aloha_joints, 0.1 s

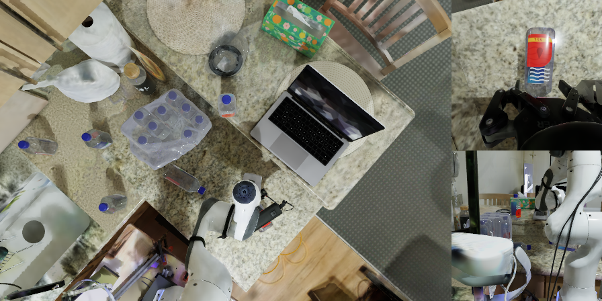R joints 0 16 3 -126 -19 134 -50, -21 -520 264, -24 11 -96, 38 93 1, 88. Camera 152 -590 1481, 3 -4 -100, -82 -57 0
[-0.005, 0.282, 0.052, -2.203, -0.339, 2.339, -0.864, 1.00]

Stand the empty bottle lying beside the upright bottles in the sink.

[0.145, 0.416, 0.046, -1.983, -0.481, 2.050, -0.655, 1.00]
